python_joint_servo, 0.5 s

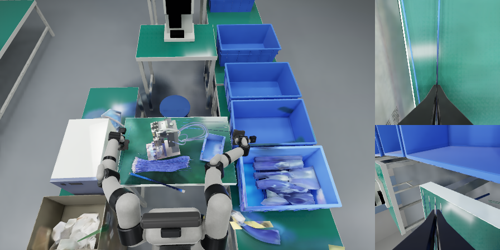R joints -45 -13 94 -55 18 47 7, 599 -393 68, 79 -6 -60, -60 9 -80, 1. L joints -40 29 -24 -52 31 63 -18, 534 358 14, 22 -4 -98, -8 -100 2, 1. Camera -90 -46 1288, 53 -2 -85, -3 -100 0
right.servo_j([-0.793, -0.234, 1.643, -0.955, 0.311, 0.815, 0.119])
right.gripper.move(0.001)
left.servo_j([-0.697, 0.505, -0.420, -0.911, 0.542, 1.095, -0.308])
left.gripper.move(0.001)

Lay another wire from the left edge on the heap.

right.gripper.move(0.000)
left.servo_j([-0.574, 0.734, -0.412, -1.343, 0.964, 1.183, 0.028])
left.gripper.move(0.000)
